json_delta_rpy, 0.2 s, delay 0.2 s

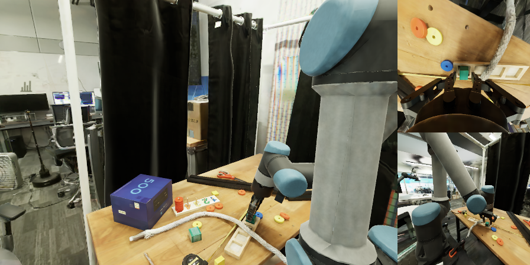R 390 -117 46, 25 6 -97, -23 97 0, 41. Camera 54 478 541, 70 -67 -25, -69 -72 -2

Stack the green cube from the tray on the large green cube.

{"arm": {"position": {"x": -0.3, "y": -0.3, "z": 0.2}, "grip": 0.45}}
